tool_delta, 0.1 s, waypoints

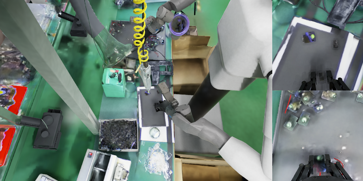R 5 863 779, -59 80 -3, -6 -1 100, 21. L 123 878 373, -29 78 56, 89 0 46, 22. Camera 893, 0 89 46, 100 0 0

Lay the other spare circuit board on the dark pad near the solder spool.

R503501497500500500479 L500500500500500500501
